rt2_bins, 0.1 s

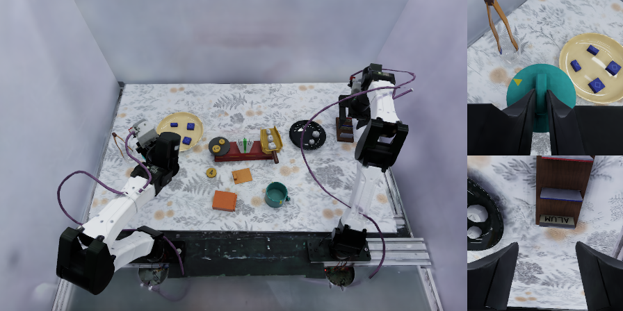R 463 -417 88, 20 4 -98, -7 -100 -5, 67. L 304 312 189, 74 56 -37, 62 -78 6, 12. Camera -174 26 968, 50 1 -87, -1 -100 -2

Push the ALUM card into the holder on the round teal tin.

0 129 128 128 128 127 128 73 128 128 128 128 129 128 255
